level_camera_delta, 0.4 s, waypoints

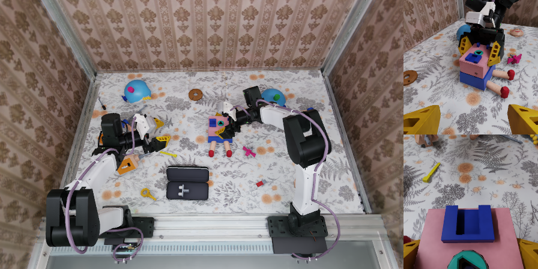R 42 874 537, -87 49 1, 2 2 100, 70. L -155 772 451, 86 27 43, 44 1 -90, 56. Camera 958, -2 87 49, 100 3 0

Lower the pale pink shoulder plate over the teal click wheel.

R503500503500503499459 L497502498494496498501
